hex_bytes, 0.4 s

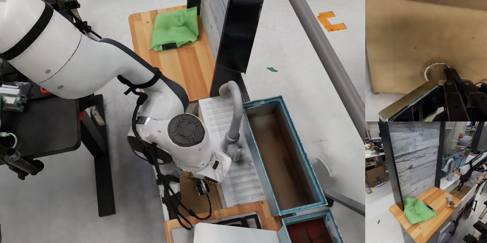R 36 861 250, 11 99 0, -33 3 94, 5. Camera 941, -1 89 45, 100 1 0

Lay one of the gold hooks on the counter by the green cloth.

81B9A750F8007C6829FFF
